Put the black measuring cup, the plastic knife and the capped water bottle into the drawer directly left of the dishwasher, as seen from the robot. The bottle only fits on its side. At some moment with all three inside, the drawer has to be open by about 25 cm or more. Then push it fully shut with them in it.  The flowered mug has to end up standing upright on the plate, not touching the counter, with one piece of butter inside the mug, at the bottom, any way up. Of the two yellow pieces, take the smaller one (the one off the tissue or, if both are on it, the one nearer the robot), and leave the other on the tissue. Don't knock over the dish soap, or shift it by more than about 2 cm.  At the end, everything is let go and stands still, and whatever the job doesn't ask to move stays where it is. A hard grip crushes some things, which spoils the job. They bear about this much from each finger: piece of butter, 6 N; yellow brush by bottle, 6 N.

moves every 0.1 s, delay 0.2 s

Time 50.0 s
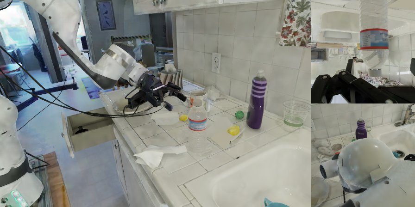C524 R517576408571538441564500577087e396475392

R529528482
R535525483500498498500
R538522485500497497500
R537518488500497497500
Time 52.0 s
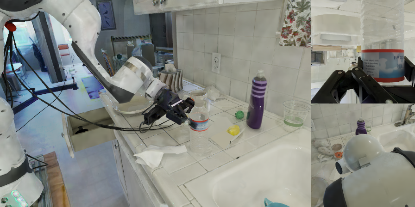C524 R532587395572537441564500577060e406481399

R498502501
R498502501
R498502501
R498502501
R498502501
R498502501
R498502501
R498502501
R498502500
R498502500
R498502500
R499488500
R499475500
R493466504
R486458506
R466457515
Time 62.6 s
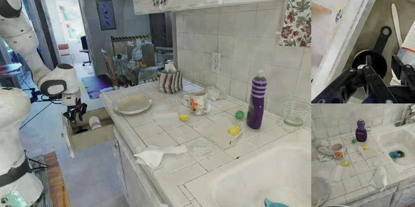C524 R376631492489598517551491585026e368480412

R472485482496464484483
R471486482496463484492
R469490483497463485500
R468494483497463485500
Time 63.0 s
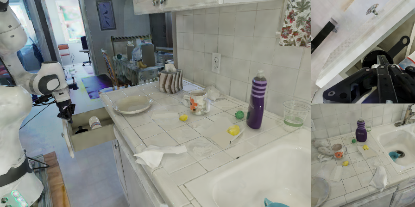C524 R368627485501600510512490599000e364477405

R469503484497463485500
R470511486497463485500
R478527490498471488500
R487540495499479491500
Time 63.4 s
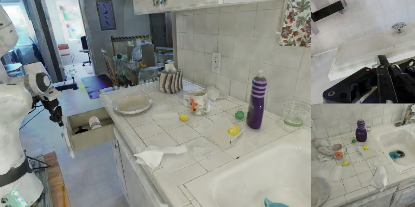C524 R359628477512599507472497596000e361476402

R499551505501488494500
R506558513502492496500
R514545520503494497500
R520530527503496498500
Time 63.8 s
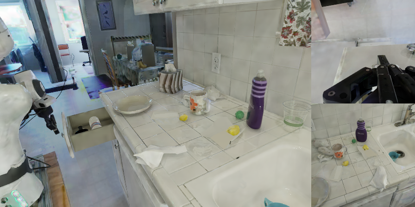C524 R357639472517598506459502591000e355480408

R528516535502496497500
R534507539502496495500
R543503544501495489500
R554502547500494483500
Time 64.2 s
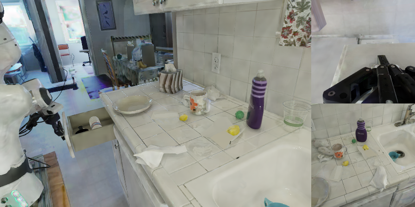C524 R365646475520598506458503591000e351486416

R562502551498493476500
R565502552498492472500
R565502553497492469500
R565503553498492468500
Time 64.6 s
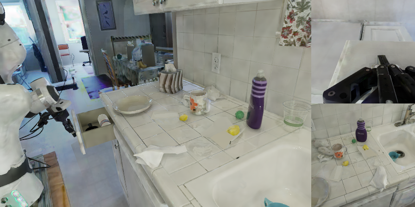C524 R380645483536593503456514589000e347490420

R564503553498492469500
R564503553498492470500
R560503551499492474500
R554502548500493478500
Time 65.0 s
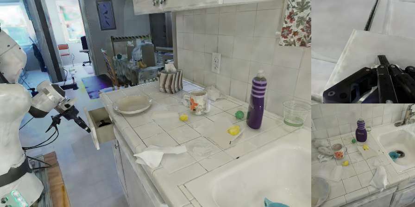C524 R396645490556583501457528586000e338499424

R545502543501493485500
R536502539501494490500
R529503536501495494500
R525503533501495496500e506521517
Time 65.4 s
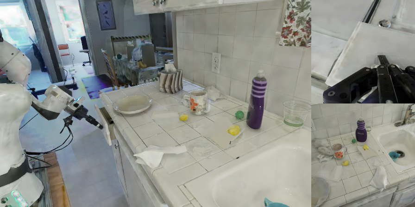C524 R412645498570571501461537584000e333510430

R521503531501495497500e507519515
R518503530501494498500
R515504528501494498500
R513504528501494499500
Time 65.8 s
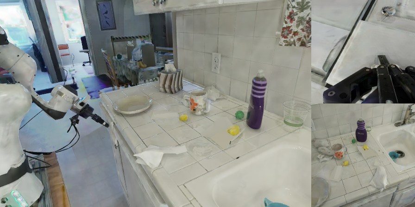C524 R419645501572570501462538585000e335513433

R512505527501494499500
R511505526501494499500
R510505525501494499500
R508505525501494499500
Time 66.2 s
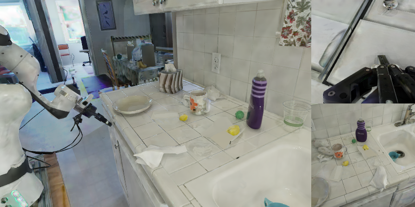C524 R422644503572569500463538585000e336514435

R506506524501494499500
R504506523501494499500
R502506522501494499500
R502506522501494500500
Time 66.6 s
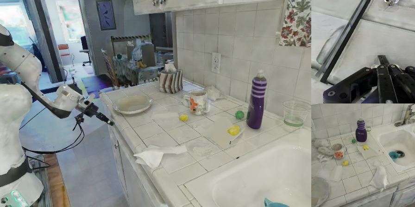C524 R424644504572569500463538585000e337515436

R502506522501494500500
R502505521501494500500
R504504517501496499500
R505503515501496499500
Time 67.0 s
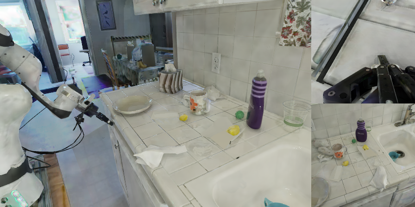C524 R423645506572569502461538584000e337515436

R506502512501497499500
R507501511
R507500509
R508500509
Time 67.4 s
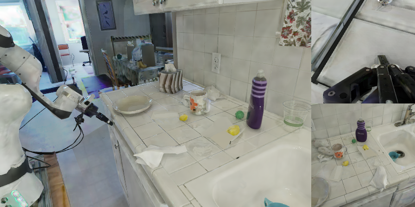C524 R422646507572569503459538583000e337516436

R508500508
R508500508
R495496499501500500500
R481493490
R472477484
R463461477
R462443468
R464431459498503502500
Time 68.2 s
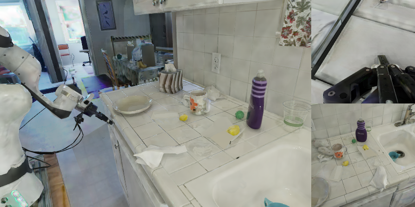C524 R420642509573568506458538582000e335513433

R479426451498505505500
R492426446499506508500
R515429446500507511538
R525439445500507514538
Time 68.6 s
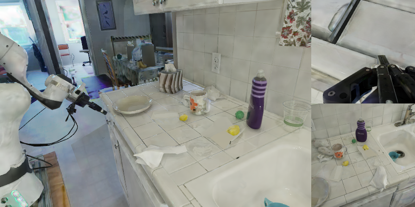C524 R418619506576565508460537584000e335500422

R538452448500507516536
R541466453500507517527
R543480459501507519518
R545489467502507519509e574468468
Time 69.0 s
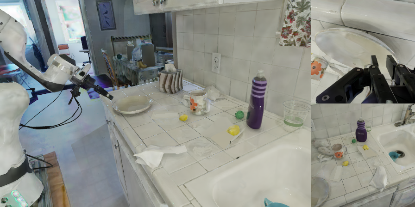C524 R434598499573568506464531588025e345485411

R548496475503506519500
R552498483505505518500
R554500490506505518500
R554501495507505517500
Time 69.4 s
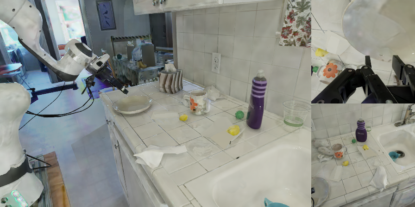C524 R457590490566575502469525592039e362478407

R554502498507505516500
R554502500507505515500
R556502500507505514500
R558502501506505513500
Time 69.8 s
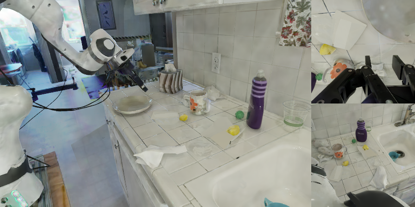C524 R483586485556583503473515595039e377478409

R559503502505505512500
R559505503504505512500
R559507506503504511500
R559509509502503511500
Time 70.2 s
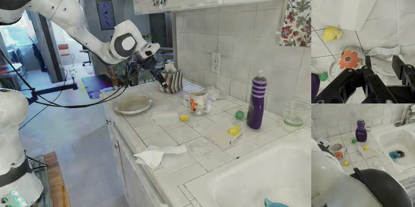C524 R511582480548587507479504598039e392483413

R552513512501501509500
R546516516501500508500
R529519519501499507500
R516520521501499506500
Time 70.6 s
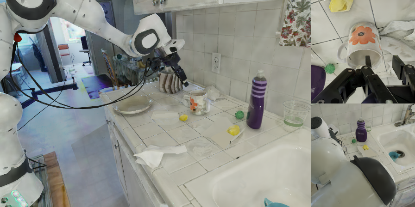C524 R535580476545589506483502598039e405491417

R500518523501498506500
R488515524501498506500
R481512523501498507500
R477510521502499507500
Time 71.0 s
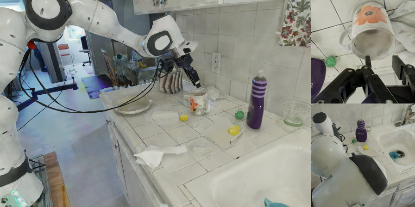C524 R544583476545589505483503598039e412498420

R476510519502499507500
R476510518502499507500
R479509515502499505500
R485505509501499503500
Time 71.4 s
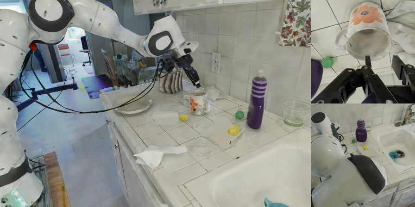C524 R542584479543590506482502598039e413499421

R491502503
R495501499
R497500497
R498500496
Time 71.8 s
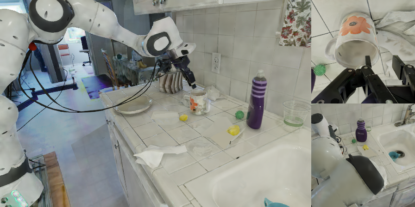C524 R539585482540591507481500598039e412499421

R498499496
R498499497
R499498498
R499498499
hold
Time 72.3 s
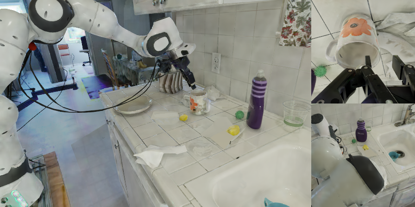C524 R539586481540591507481500598039e412499421

hold
hold
hold
hold
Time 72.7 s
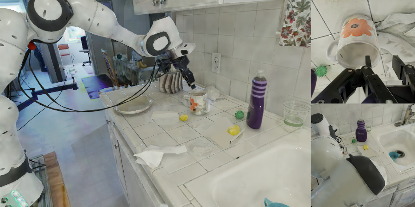C524 R538585481540592507481500598039e412498421

hold
hold
hold
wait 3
R504510502
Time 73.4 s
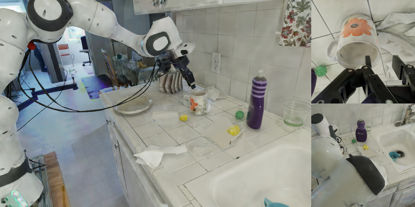C524 R538585481540591507481500598039e412499421

R506519504
R510526505
R513531506
R514528507
R515522507
R513512507
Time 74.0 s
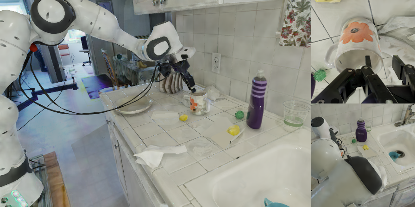C524 R539592481540591506481501598039e413501423

R511506508
R509503508
R508502507
R508502507501500501461
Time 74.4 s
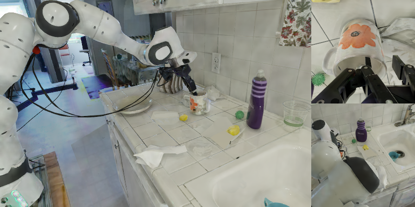C524 R541595481540591506481502598039e414503424

R507503506501500501461
R506503505501500501464
R504504503500500501474
R501502502500500501483
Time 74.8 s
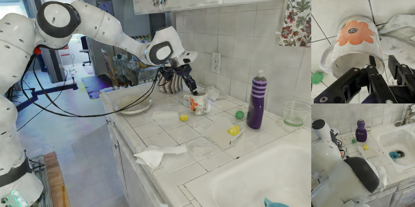C524 R542595482541591507481500598017e415504424

R499502501500500501492
R498501500500500501492
R498501500500500501492
R497501500
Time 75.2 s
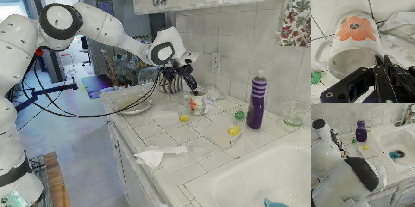C524 R543595483540591508481500598008e416505424

R497501500
R497501500
R497501500
R497501500
R497501500
R497501500
R497501500
R497501500
R497501500
R497501500
R498501500
R499489500
R500476499
R498469499
R497462498
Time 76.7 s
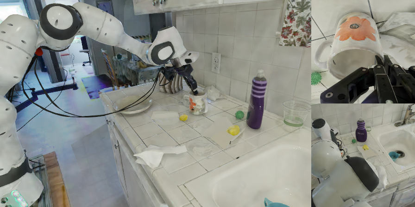C524 R542595483539592507481500598008e416505424

R482461499
R466463499500500497492
R444469501499501496492
R427473503499502496492
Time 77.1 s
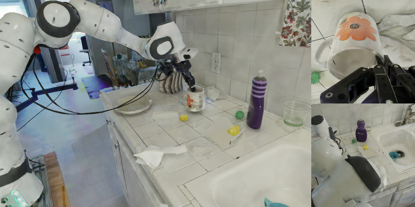C524 R538589485537593509480499598008e412501423

R418474508500502496492
R415475511501502496492
R417474512502502495492
R420473513502501495492
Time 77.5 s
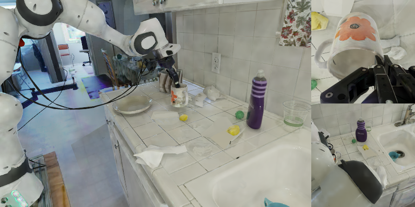C524 R514586492536593506480502598008e399492421

R422476512503501495492
R422479512504501496492
R427485510504502496492e477472459
R431490509504501496492e483476461
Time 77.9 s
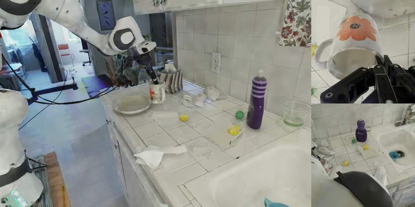C524 R487583499537593504480503598008e387483416

R441494508504501497492
R449498509505501497492
R463502508505501497492
R475506508505501497492
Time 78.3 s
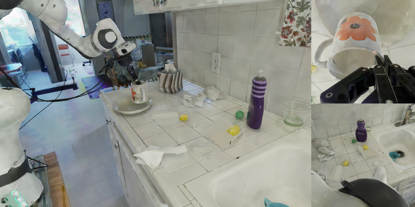C524 R465584503538593504481504598008e380479410

R490510506505501497492
R501511504505500497492
R508509504505500496492
R511507504505501496492
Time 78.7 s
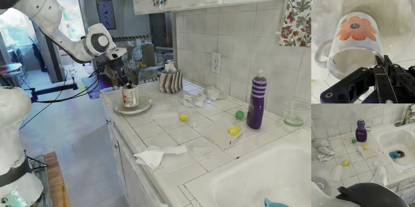C524 R456590504537593504481504598008e378479410

R511503506505501496492
R511500507505501497492
R510497507505501497492
R510497506505501497492
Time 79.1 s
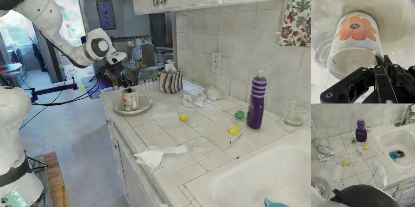C524 R456594503538593504481504598008e378479411

R510497506505501497492
R510497506505501497492
R510497506504501497492
R509497505504501497492
R508497504503501497492
R506497502502500498492
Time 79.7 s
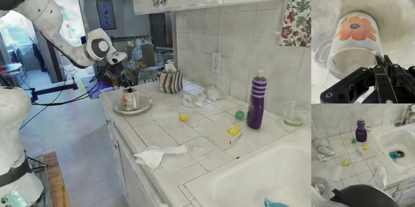C524 R457594504538592505481502598008e378479412

R505497501
R503497500
R502497499
R501497500
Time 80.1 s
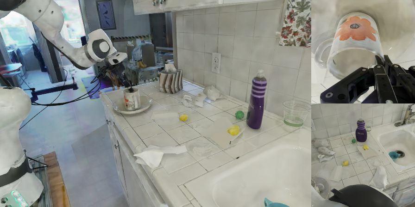C524 R459594505540592507482500598008e378480412

R500497500
R500497500
R500497500
R500497500
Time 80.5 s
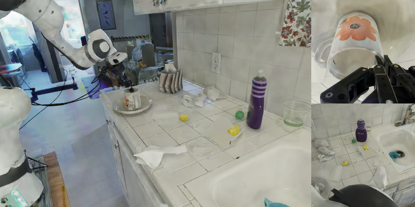C524 R459594505540591507481501598008e378480412

R499497500
R499497500
R498497501
R498497500
R499498500
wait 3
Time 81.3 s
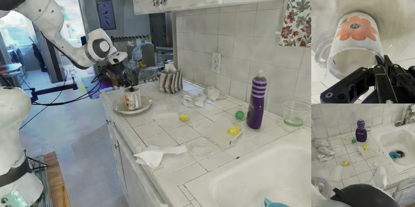C524 R459593505540591508481500598008e378480412

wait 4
R499501499500500500523
R499501499500500500523
R499501499500500500522
R499502499500500500513
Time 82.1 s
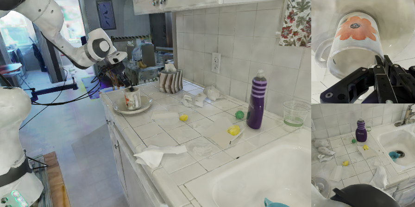C524 R459592505540591508481500598017e378479411

R499503498
R499503498
R499503498
R499503499
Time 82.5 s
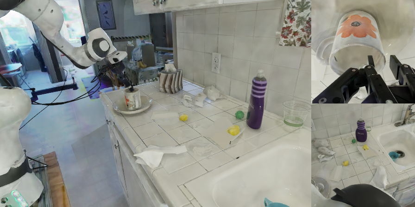C524 R459592505540591508481500598031e378479411

hold
hold
hold
hold
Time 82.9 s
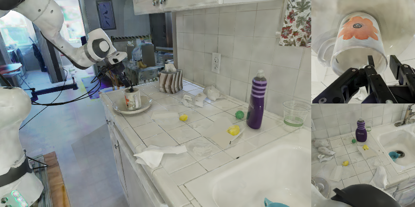C524 R459593505540591507481500598031e378479411

R496489500
R491478499
R491472497
R492471493
R507474483500504503500
R522479474500507505500
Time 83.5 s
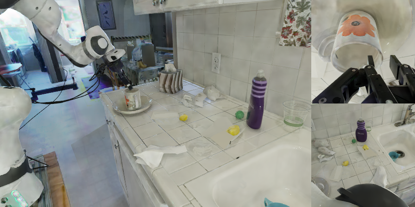C524 R457587505541591508480500598031e378478408

R542487463500512508500
R556493456501515511500
R564502453502518514500
R567507454502521516500
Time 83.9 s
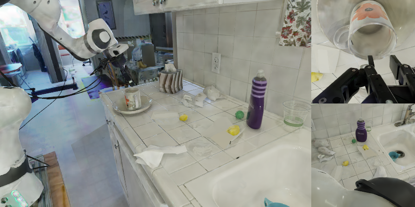C524 R467583496537593505491499600031e382476403

R568513457502523517514
R569518461501524516514
R570522466501523516511
R571525468501521515500
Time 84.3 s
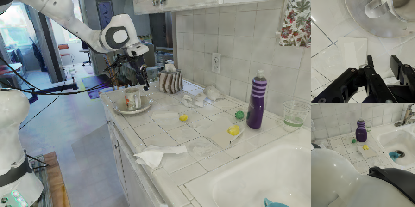C524 R487584477521598501517495598042e389478405

R572526469501519514500e554541536
R574526469501517513500
R568525473501513510500
R563524477501509508500
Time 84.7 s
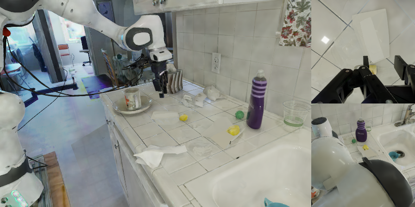C524 R507590462507600499540498592045e400485412

R549521487501504506500
R538518495502501504500
R524514505502499503500
R514511510502498503500
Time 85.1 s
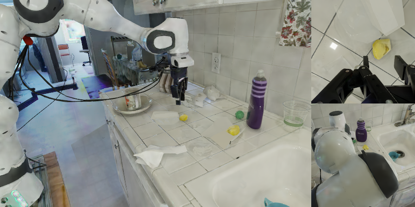C524 R523594452502600498548501588045e411493415

R507508512502498502500
R504507512503498502500
R503507510503499502500
R503507509503499503500
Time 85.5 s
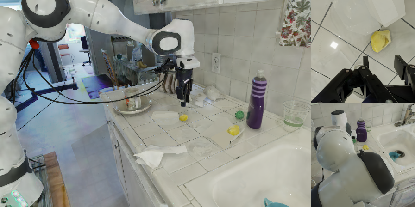C524 R525595452502600497547501588045e415497416

R503507506502499502500
R504505504
R503503502
hold
